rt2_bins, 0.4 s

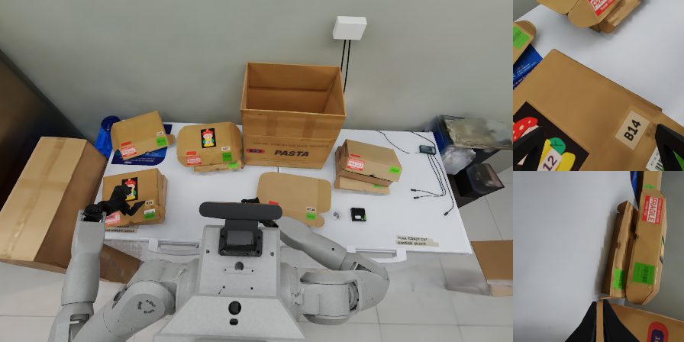R 426 30 146, 58 66 -48, 41 27 87, 5. L 398 520 222, 65 -42 -63, -64 -75 -16, 89. Camera -37 -31 1364, 46 1 -89, 5 -100 2

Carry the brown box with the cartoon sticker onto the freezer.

0 140 208 125 124 141 158 255 124 181 126 140 140 101 2
